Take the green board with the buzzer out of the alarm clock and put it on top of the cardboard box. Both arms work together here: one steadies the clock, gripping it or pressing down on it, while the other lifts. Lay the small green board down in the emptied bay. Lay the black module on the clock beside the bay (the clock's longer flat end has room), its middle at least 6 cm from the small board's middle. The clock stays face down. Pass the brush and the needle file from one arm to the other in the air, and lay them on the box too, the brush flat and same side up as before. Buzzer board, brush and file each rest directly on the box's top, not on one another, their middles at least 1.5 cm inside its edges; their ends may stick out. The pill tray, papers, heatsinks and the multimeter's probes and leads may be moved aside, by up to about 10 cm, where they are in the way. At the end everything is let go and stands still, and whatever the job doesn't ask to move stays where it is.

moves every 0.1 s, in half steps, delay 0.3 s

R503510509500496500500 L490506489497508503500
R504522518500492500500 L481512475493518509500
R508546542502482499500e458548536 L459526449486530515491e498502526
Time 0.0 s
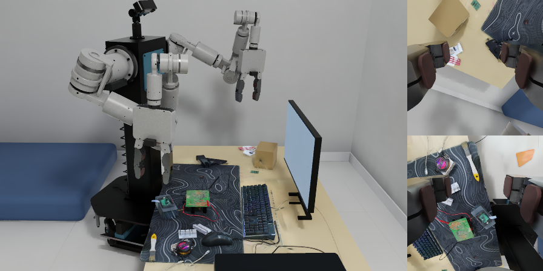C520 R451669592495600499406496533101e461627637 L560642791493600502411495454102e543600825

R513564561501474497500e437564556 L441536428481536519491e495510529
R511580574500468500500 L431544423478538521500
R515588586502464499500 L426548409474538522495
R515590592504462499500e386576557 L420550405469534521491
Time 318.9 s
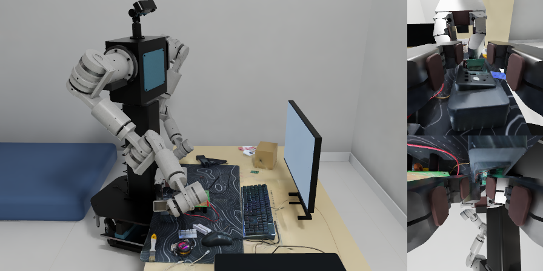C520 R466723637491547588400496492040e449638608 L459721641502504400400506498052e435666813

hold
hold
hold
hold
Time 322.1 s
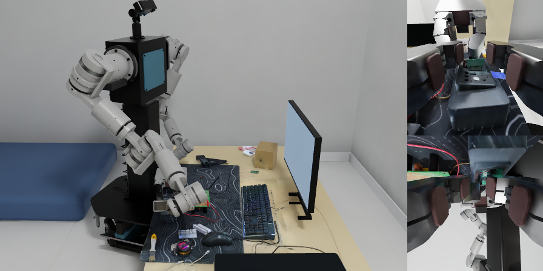C520 R466723637491547588400496492040e449638608 L459721641502504400400506498052e435666813

hold
hold
hold
hold
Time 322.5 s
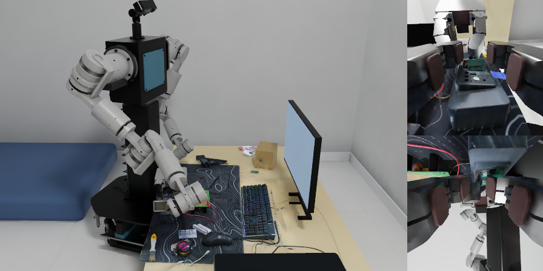C520 R466723637491547588400496492040e449638608 L459721641502504400400506498053e435666813

hold
hold
hold
hold
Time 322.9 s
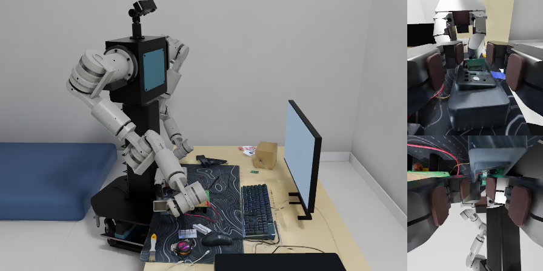C520 R466723637491547588400496492040e449638608 L459721641502504400400506498052e435666813

hold
hold
hold
L501500496
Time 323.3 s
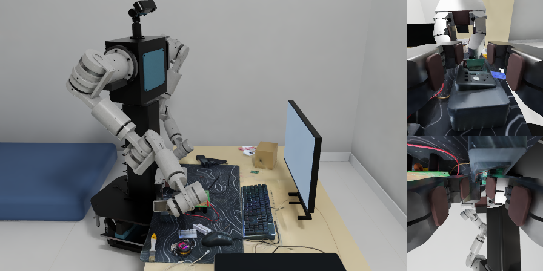C520 R466723637491547588400496492040e449638608 L459721641502504400400506498053e435666813

L499502492
L499504492
L502506493
L501504496
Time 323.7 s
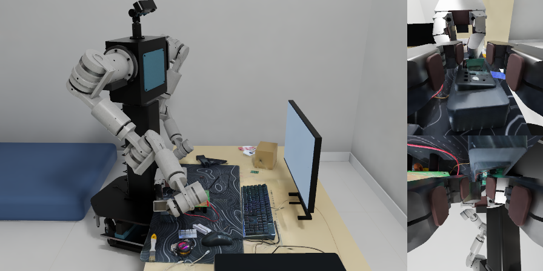C520 R466723637491547588400496492040e449638608 L459721641502505400400506499052e436666812

hold
Le506502506
Le506502506
hold
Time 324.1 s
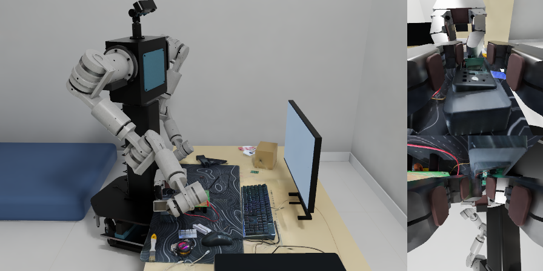C520 R466723637492547588400496492040e449638608 L458722639502505400400506499053e436666810

hold
hold
L502502499
L501502497
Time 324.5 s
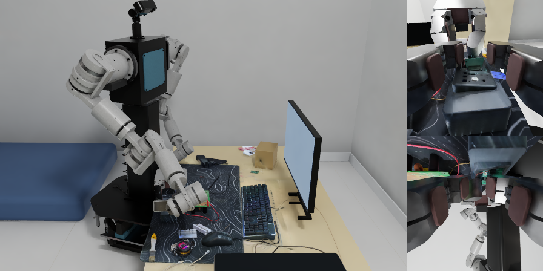C520 R466723637492547588400496493040e449638608 L459722639502504400400506499053e437667810

L501502497
hold
L500502500500498500495
L500500500500498500495
Le508502506
Le510502505
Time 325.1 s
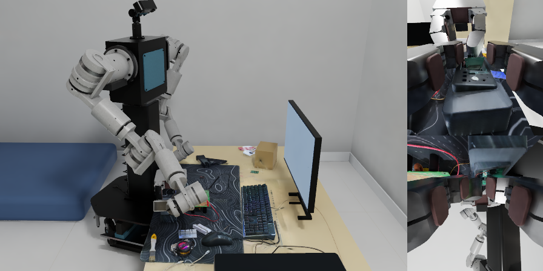C520 R466723637492547588400496493040e449638608 L459722639502504400400506498050e437667810

hold
hold
hold
hold
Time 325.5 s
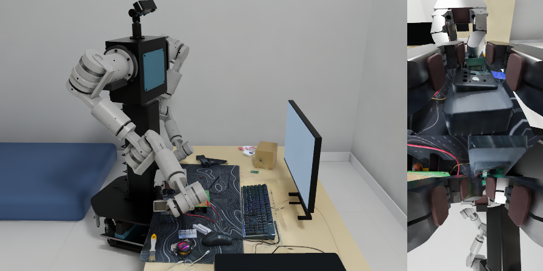C520 R466723637492547588400496492040e449638608 L459722639503504400400506498048e437667810

hold
hold
hold
L500502500500500500493
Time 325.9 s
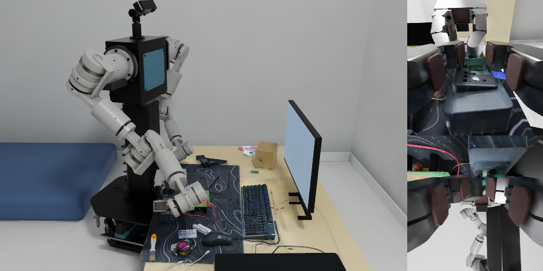C520 R466723637492547588400496492040e449638608 L459722639503504400400506498048e437667810

L500502500500500500493
hold
hold
L500498500500500500495
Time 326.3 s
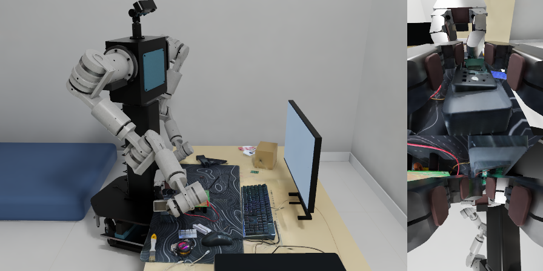C520 R466723638492546588400496493040e449638608 L459722639502504400400506498039e437667810

hold
L500500500500500500505
hold
hold
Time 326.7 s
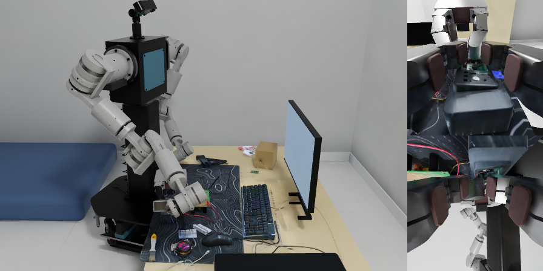C520 R466723638492546588400496492040e449638608 L459722639503504400400506497034e437667810

hold
hold
hold
hold
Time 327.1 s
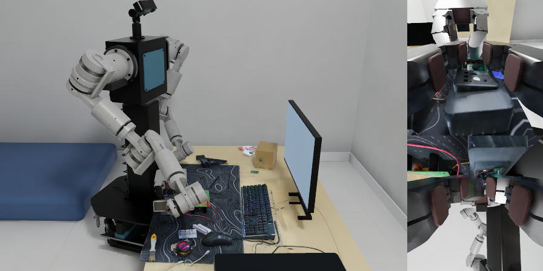C520 R466723638492546588400496493040e449638608 L459722639503504400400506497035e438667810

hold
hold
hold
hold
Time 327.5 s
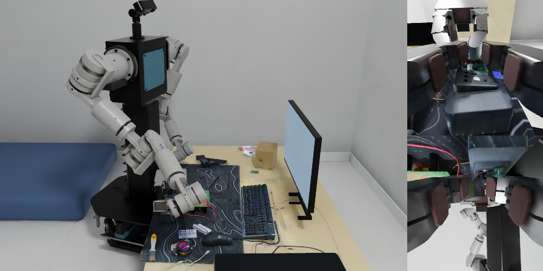C520 R466723638492546588400496493040e449638608 L459722639503504400400506497035e438667810

hold
hold
hold
hold
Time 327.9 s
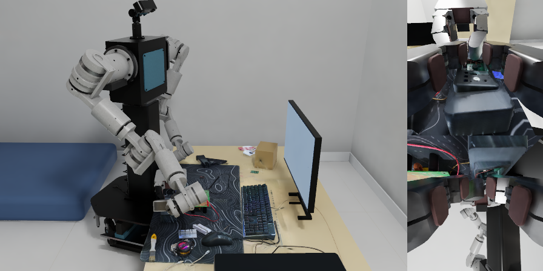C520 R466723638492546588400496492040e449638608 L459722639503504400400506497036e438667810

hold
hold
hold
hold
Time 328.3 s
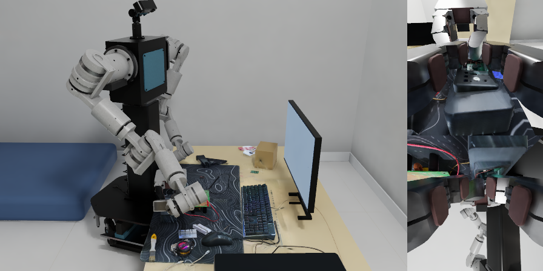C520 R466723638492546588400496492040e449638608 L459722639503504400400506497035e438667810

hold
hold
hold
hold
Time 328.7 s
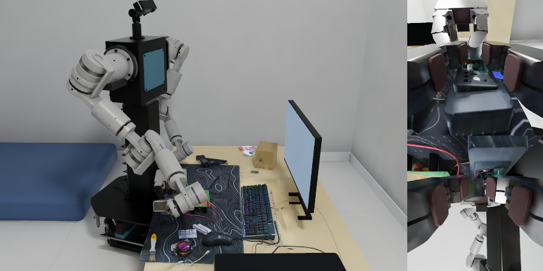C520 R466723638492546588400496492040e449638608 L459722639503504400400506497036e438667810

hold
hold
hold
hold
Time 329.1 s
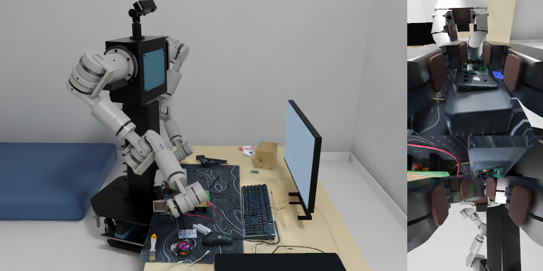C520 R466723638492546588400496492040e449638608 L459722639503504400400506497036e438667810

hold
hold
hold
hold
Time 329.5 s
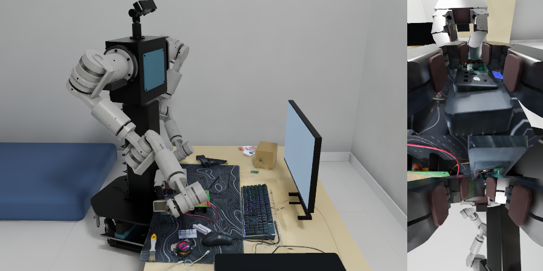C520 R466723638492546588400496492040e449638608 L459722639503504400400506497035e438667810

hold
hold
hold
hold
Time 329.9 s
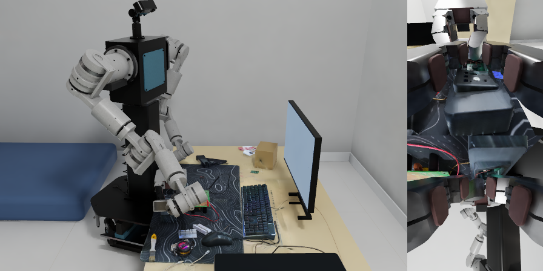C520 R466723638492546588400496492040e449638608 L459722639503504400400506497036e438667810

hold
hold
hold
hold
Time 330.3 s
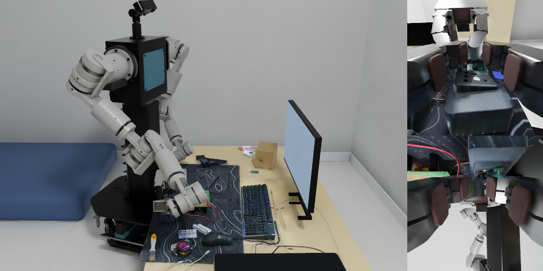C520 R466723638492546588400496492040e449638608 L459722639503504400400506497036e438667810

hold
hold
hold
hold
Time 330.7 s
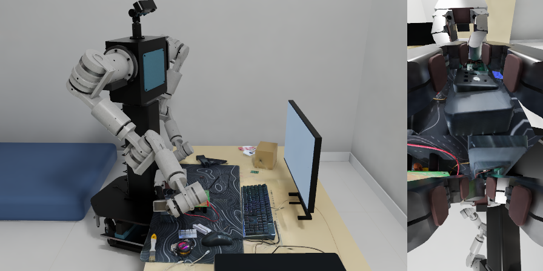C520 R466723638492546588400496492040e449638608 L459722639503504400400506497035e438667810

hold
hold
hold
hold
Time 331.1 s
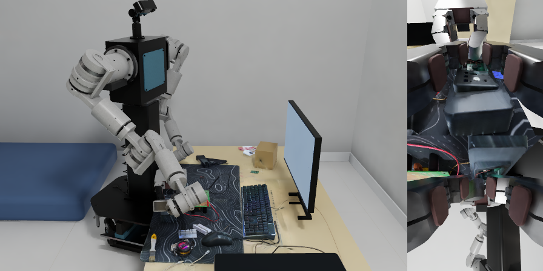C520 R466723638492546588400496492040e449638608 L459722639503504400400506497036e438667810

hold
hold
hold
hold
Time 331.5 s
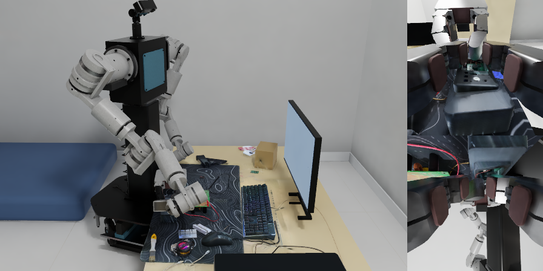C520 R466723638492546588400496492040e449638608 L459722639503504400400506497035e438667810

hold
hold
hold
hold
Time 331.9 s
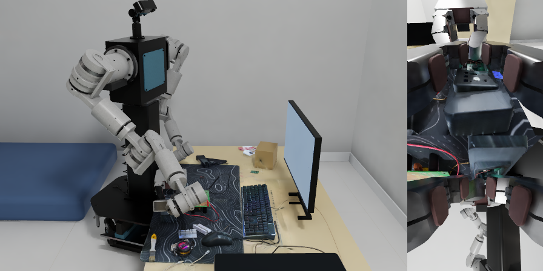C520 R466723638492546588400496492040e449638608 L459722639503504400400506497036e438667810

hold
hold
hold
hold
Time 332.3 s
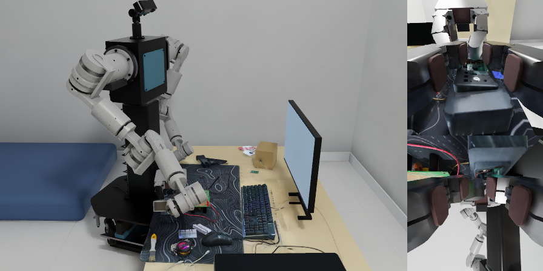C520 R466723638492546588400496492040e449638608 L459722639503504400400506497036e438667810

hold
hold
hold
hold
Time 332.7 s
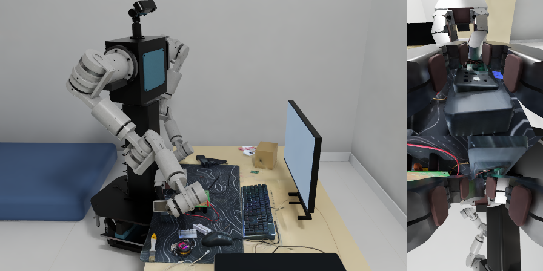C520 R466723638492546588400496492040e449638608 L459722639503504400400506497035e438667810

hold
hold
hold
hold
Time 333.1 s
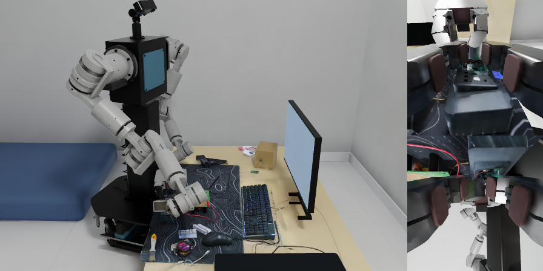C520 R466723638492546588400496492040e449638608 L459722639503504400400506497036e438667810

hold
hold
hold
hold
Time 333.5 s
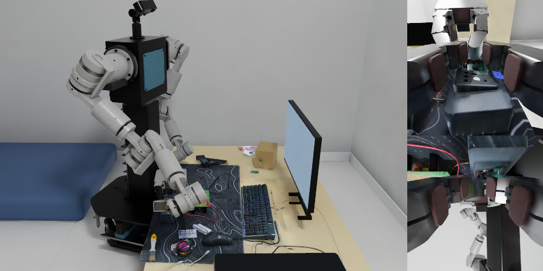C520 R466723638492546588400496492040e449638608 L459722639503504400400506497036e438667810

hold
hold
hold
hold
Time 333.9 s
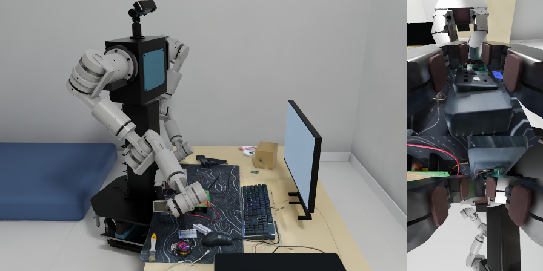C520 R466723638492546588400496492040e449638608 L459722639503504400400506497035e438667810

hold
hold
hold
hold
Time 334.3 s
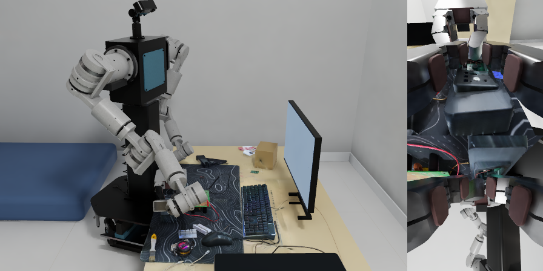C520 R466723638492546588400496492040e449638608 L459722639503504400400506497036e438667810

hold
hold
hold
hold
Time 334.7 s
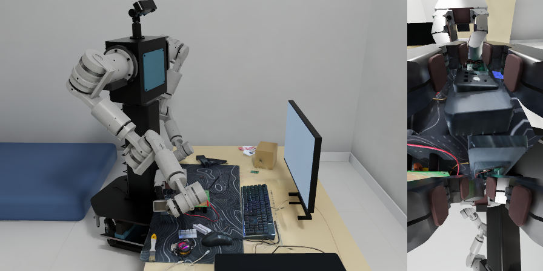C520 R466723638492546588400496492040e449638608 L459722639503504400400506497035e438667810

hold
hold
hold
hold
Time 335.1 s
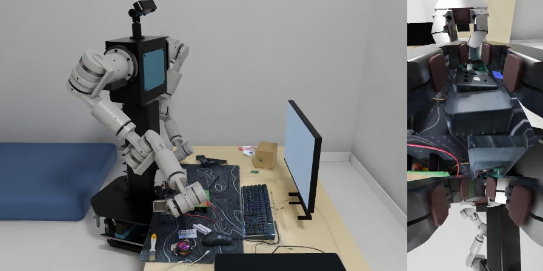C520 R466723638492546588400496492040e449638608 L459722639503504400400506497035e438667810

hold
hold
hold
hold
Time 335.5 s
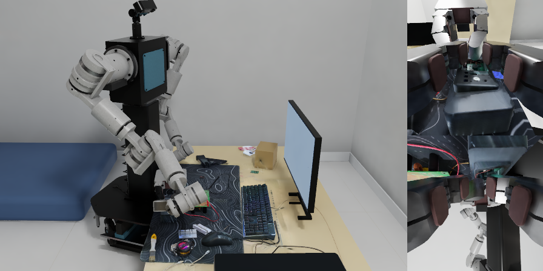C520 R466723638492546588400496492040e449638608 L459722639503504400400506497036e438667810

hold
hold
hold
hold
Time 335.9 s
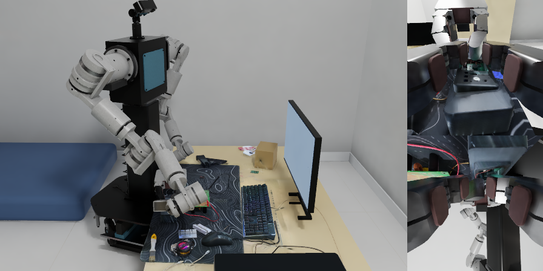C520 R466723638492546588400496492040e449638608 L459722639503504400400506497035e438667810

hold
hold
hold
hold
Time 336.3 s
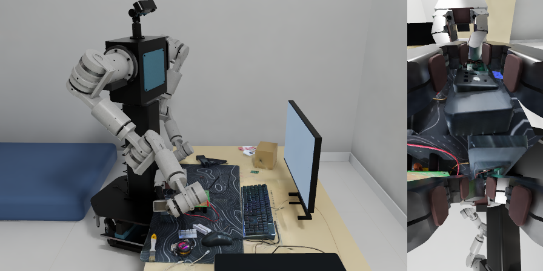C520 R466723638492546588400496492040e449638608 L459722639503504400400506497036e438667810

hold
hold
hold
hold
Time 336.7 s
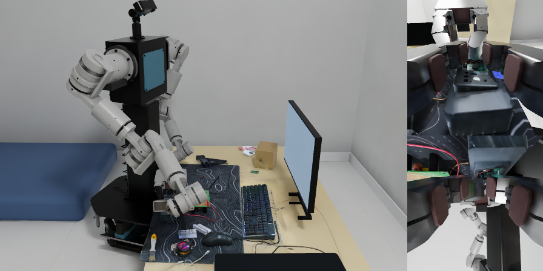C520 R466723638492546588400496492040e449638608 L459722639503504400400506497036e438667810

hold
hold
hold
hold
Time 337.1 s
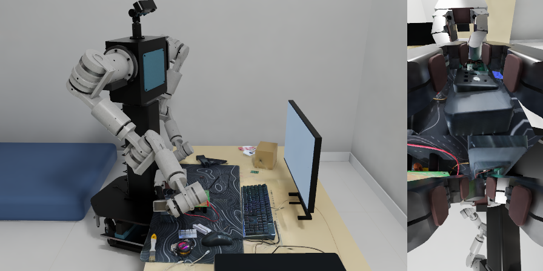C520 R466723638492546588400496492040e449638608 L459722639503504400400506497035e438667810

hold
hold
hold
hold
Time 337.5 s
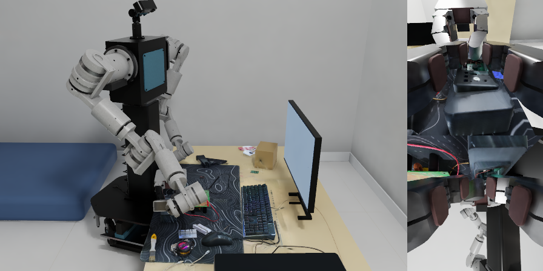C520 R466723638492546588400496492040e449638608 L459722639503504400400506497036e438667810

hold
hold
hold
hold
